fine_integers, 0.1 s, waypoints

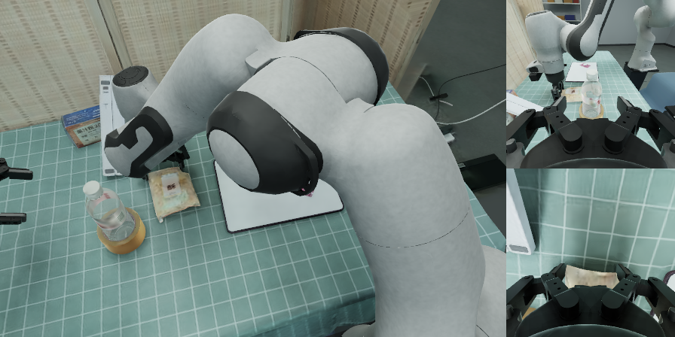R 558 78 14, 0 0 -100, 8 -100 0, 85. L 420 309 227, -6 -91 -41, -100 6 1, 85. Camera -8 4 803, 54 -16 -83, -28 -96 1
55847,7818,1361,-31358,-1329,-40,8474,41982,30882,22748,14655,-15482,9351,8482

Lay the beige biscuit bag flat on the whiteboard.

55814,7840,1501,-31360,-1507,-11,4463,41988,30884,22746,14718,-15528,9297,8478
